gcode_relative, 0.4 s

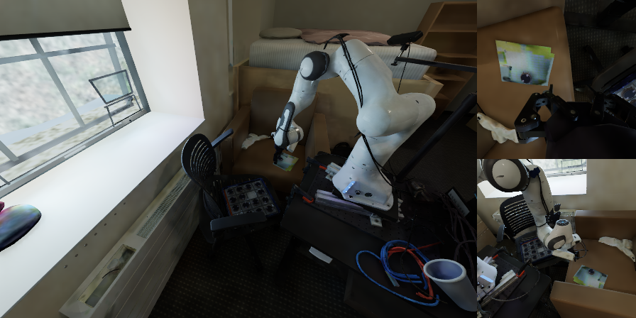R 424 -246 -186, 0 -2 -100, -11 99 -2, 79. Camera 117 684 618, 44 -63 -65, -82 -57 0

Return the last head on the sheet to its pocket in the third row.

G91 G1 X12.4 Y-101.0 Z-33.9 A0.1 B-0.1 C0.0 S79.0
